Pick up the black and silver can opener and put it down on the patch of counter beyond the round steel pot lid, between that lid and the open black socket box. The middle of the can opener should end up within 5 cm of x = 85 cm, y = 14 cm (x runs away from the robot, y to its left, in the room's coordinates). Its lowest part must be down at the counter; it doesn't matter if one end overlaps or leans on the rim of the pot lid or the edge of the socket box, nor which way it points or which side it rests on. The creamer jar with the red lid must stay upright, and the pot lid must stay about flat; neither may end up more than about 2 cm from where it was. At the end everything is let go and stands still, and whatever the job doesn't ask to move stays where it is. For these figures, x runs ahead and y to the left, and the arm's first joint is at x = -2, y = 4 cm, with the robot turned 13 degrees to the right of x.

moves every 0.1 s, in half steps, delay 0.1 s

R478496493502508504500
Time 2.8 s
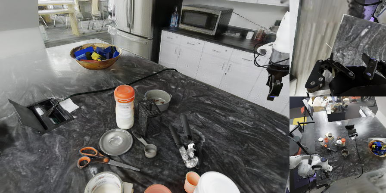C535 R640592394527595513459524412091e689497290

R457494486503516509500
R412488471506532516500
R376482459509544523500
R350478452512554529500
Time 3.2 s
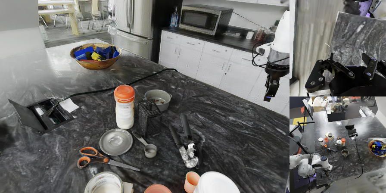C535 R634592390524596512449523417091e688497290

R339478447512560532500
R335482442512564532494
R335486437511566534494
R336492433507562536494
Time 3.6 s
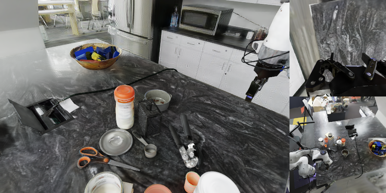C535 R614590382513598513428518434089e688496290

R338496429504558538500
R341500424498550544500
R342504420495544547500
R346510413491540549500
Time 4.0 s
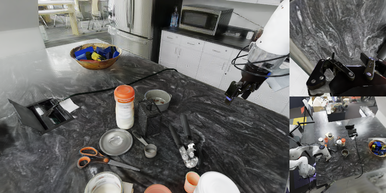C535 R587588369495599515408501460083e685495291

R351516409491538549500
R362522407493536548495
R370524407494534546495
R396524422495528537495
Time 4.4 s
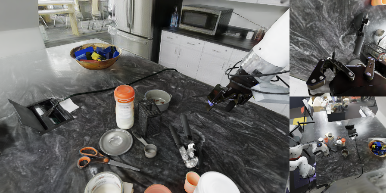C535 R564589355472595515406476477080e684494293

R418522439493524529500
R451514465495516518500
R471508486495510511500
R483504496496506507500
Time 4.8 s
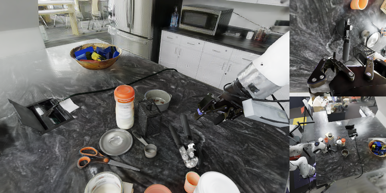C535 R554592346461591517408463487077e680492294

R489502498497504505500
R491502499497504505500
R492502497498504503500
R494504498
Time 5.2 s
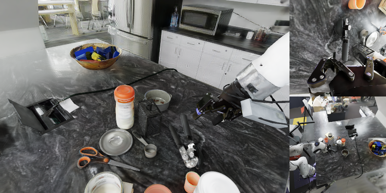C535 R553592346460590517408462488077e680492295

R495504497
R497502498
hold
hold
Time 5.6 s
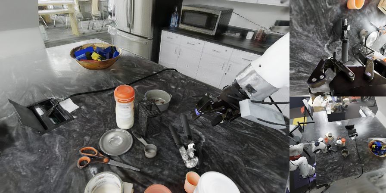C535 R552593346459590517409461490077e679492295

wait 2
R493514503
R486528507500498500500
R475554512500496500495
R468576520498494499495
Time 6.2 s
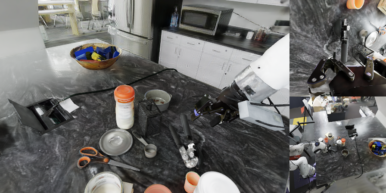C535 R550594346459589517409460489077e676491297

R464586522499494497490
R463588524499494497493
R466574523501494496491
R467558521502494497500
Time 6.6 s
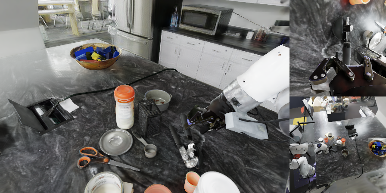C535 R547605347458589516409459490065e664488303

R471540519502494497495
R475530517
R480518513501496498460
R485510512503496499460
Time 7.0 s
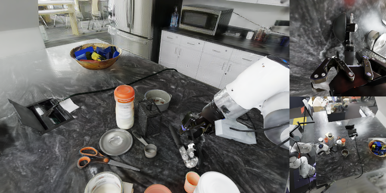C535 R544612349459590516409460489059e655487308

R489502509503498499460
R492500509503498499460
R495500508501498498463
R497500508501498498469
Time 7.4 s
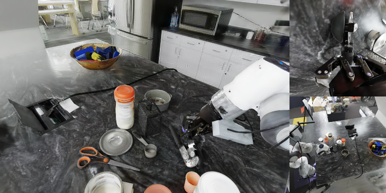C535 R543613349458589516409459489031e653487310

R497500508501498498469
R497500508501498498469
R511484509
R522468510
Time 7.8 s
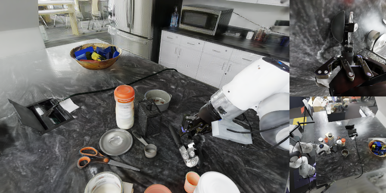C535 R542613350458589516409460487031e653487310

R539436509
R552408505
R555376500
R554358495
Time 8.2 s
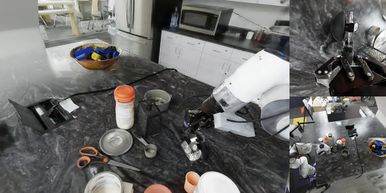C535 R545607353460590516408461489031e659487307

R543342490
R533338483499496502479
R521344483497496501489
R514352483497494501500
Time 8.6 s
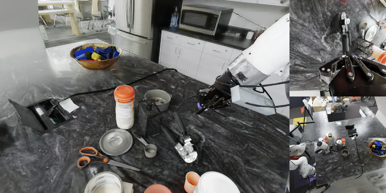C535 R549586355459590518409461489002e676490297

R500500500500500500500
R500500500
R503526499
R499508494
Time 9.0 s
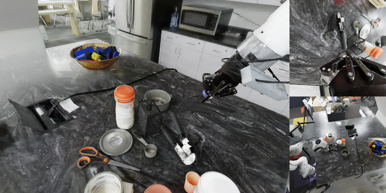C535 R550577355459589518409461490000e681493294

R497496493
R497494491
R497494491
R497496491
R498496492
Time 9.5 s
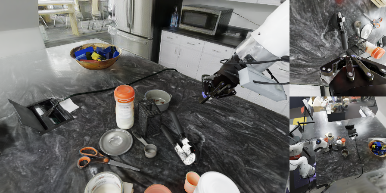C535 R550577355460590518408461490000e680492294

R500496493
R501496496
R501498496
R501498496
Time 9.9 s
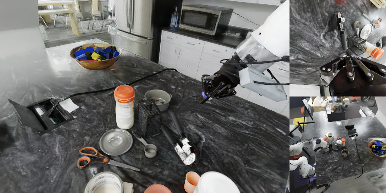C535 R549577355460590518409461489000e680492294

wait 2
R501502496
R501502496
R502502497
hold
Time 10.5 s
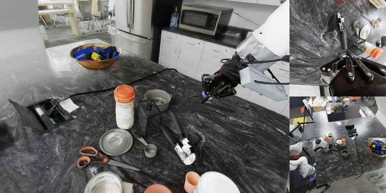C535 R549577354459589518409461489000e680493294

hold
hold
R495522497500494500540
R488542492502488501540
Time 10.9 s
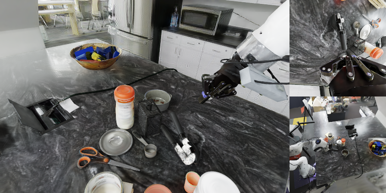C535 R549577354459589518409460489001e680492294

R474574488503476502540
R461598486505468503540
R453616488503464502540
R448624492503462502540
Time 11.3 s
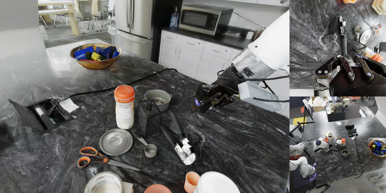C535 R547585351456589515411460479035e676491298

R446618503502472501526
R446612510502482501517
R450594515503490499500
R451576516503494499500
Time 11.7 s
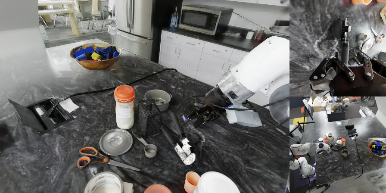C535 R541602349454588510414459469066e663487310

R453554517502496501493
R457540515502496501493
R465526513502496501460
R474516514502496501460
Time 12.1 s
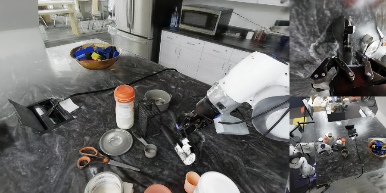C535 R538610350455589510414460468058e652487315

R480508513502496501460
R482502512503498502460
R485502512503498502464
R486502510503498502469
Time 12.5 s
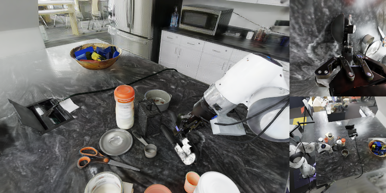C535 R536612350455589509414460468031e649487316

R486500510503498502469
R489500509502498501469
R504484512
R517468514
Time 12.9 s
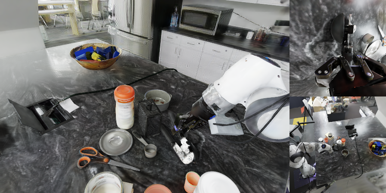C535 R535612351454588510415459467031e648487317

R535440516500498500490
R548412515497496498490
R554386509495496497490
R557366504494496498490
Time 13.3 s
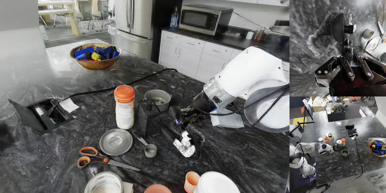C535 R536608355454588510415460466031e651487316

R549350499496496499490
R543342497497496498490
R532346495496496495490
R525352495496498495490
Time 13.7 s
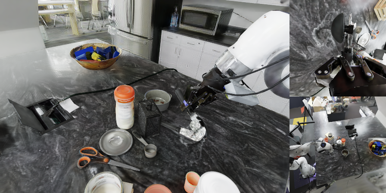C535 R540589357453588507416458465031e668487310

R520380494496500495490
R518406495496502495490
R519446493496504492490
R519474493496506492490
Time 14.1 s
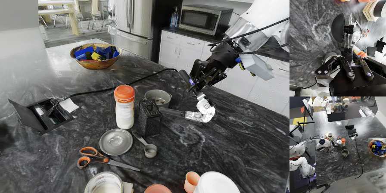C535 R540567357452588506418458462031e677489305

R519490493496506492490
R519496493497506493490
R519496493497506493490
R519496493496506495490
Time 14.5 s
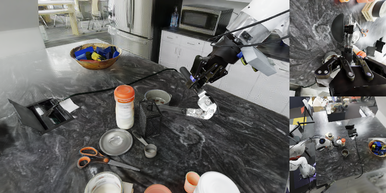C535 R540566357453588505417458463031e677489305

R514494493498504496490
R512494493
R509496494
R505498496
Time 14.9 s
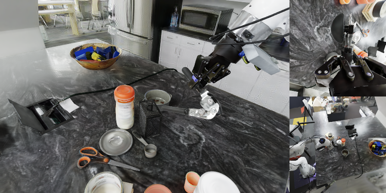C535 R542565357455589505416459465031e678490304

hold
R501504498
R500506500
R500506500
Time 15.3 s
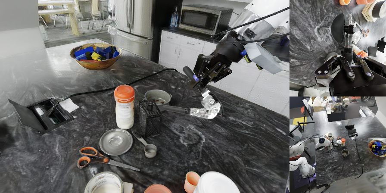C535 R542565356455589505415460465031e679490303

R500504500
R500504500
hold
hold
hold
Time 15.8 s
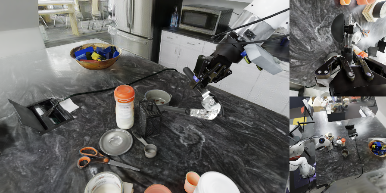C535 R543565356455589505415460465031e679490303

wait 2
R496478502499502502490
R494456501499506502490
R476420501499512502490
R458390499499518502490
R416382497499524502490
R380388500497528501490
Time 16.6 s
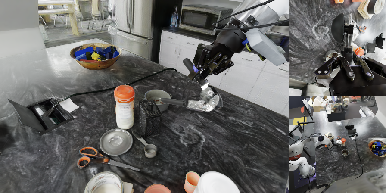C535 R539555356454588509414458471031e677490302

R345416503494530501490
R321440507494530501490
R306464511492528502490
R298476513491528503490
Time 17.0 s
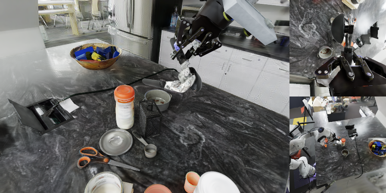C535 R524542355453587516412456482031e668488304

R294488515489528505490
R292494514491528506490
R297512517490530508490
R299530521490532508490
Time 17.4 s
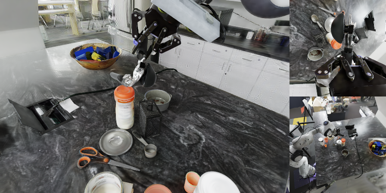C535 R498540355453586522412453495031e646487316

R313558526491544506490
R324582528492556502490
R343606531493562500490
R355622534494564501490
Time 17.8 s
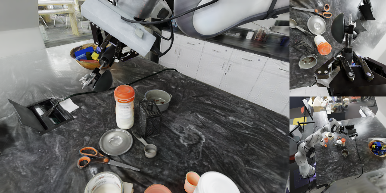C535 R471549359457585531415451518031e619499329

R374634535497562501490
R389640535500562500490
R410636524499544497490
R424630517499528497490
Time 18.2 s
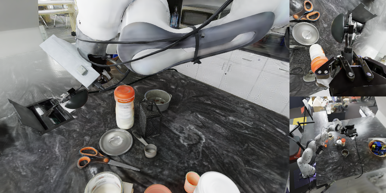C535 R457571364470586541424453545031e597517331

R444618509498514496490
R462610506499508494490
R476594501499504494490
R482582495
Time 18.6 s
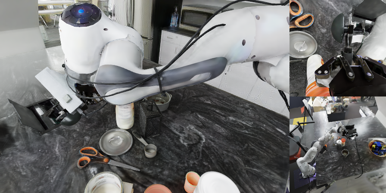C535 R450592367476588541427456552031e586535331

R485574490499500494490
R488572490
R491570489499500494490
R491566489
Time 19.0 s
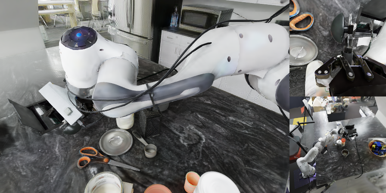C535 R449603367479589540426459553031e583542331

R491552489
R489542488
R490524486
R488514485
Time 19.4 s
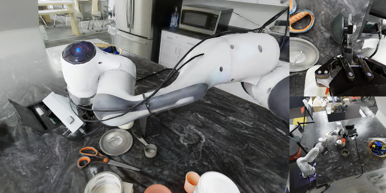C535 R450610368481590540426460554031e582546331

R488506485
R488506485
R488504485
R488504485
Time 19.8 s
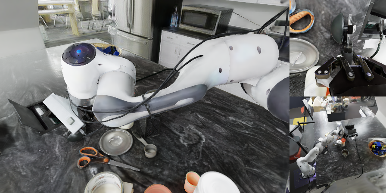C535 R450611368481590540426460554031e582546331

R488504485
R491504489
R493502496
R496500502
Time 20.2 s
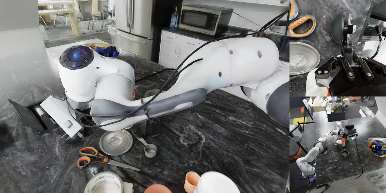C535 R449612366481589540426460553031e581548330

R499500504
R499500504
hold
hold
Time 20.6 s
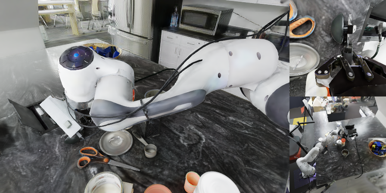C535 R448612366480589540426459554031e581548329

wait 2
R502498501500498500528
R502498501500498500528
R503498499498498499528
R506500499499498497520
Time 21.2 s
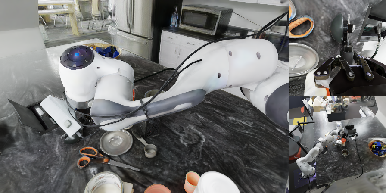C535 R448612366479589540426459553043e581548330

R509484489499498497511
R513466480
R520436465
R529414452
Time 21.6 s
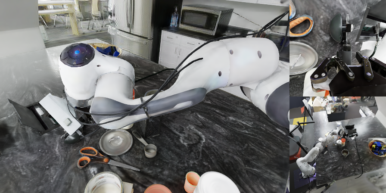C535 R447610366479589540426459553059e581548330

R540400443
R550396442498502492500
R553412449498504492500
R550430456498504492500
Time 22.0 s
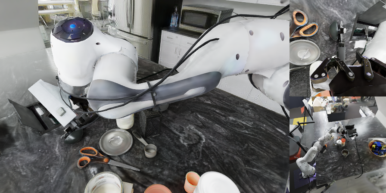C535 R448594360476589540426457552059e584538327

R542464473498504492500
R535490483500504493500
R530508491500504493500
R527514492500504493500
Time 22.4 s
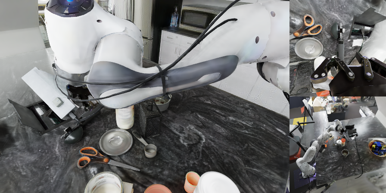C535 R450585356476589539426457551059e586532326

R523510494500506493500
R522506495499506494500
R519500496501506496500
R515498495
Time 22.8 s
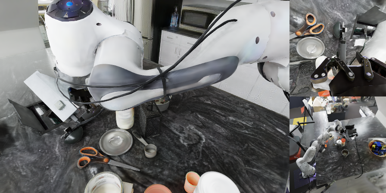C535 R452587356479589540425459552059e587532326

R509498497
R505500496
hold
hold
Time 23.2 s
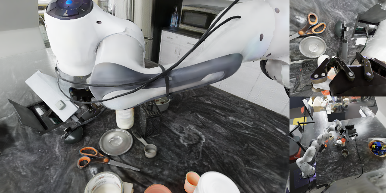C535 R454587355480590540425460553059e587530326

hold
R496500502
R496498502
R496498502
R496498502
R496498502
R496498502
R496498502
hold
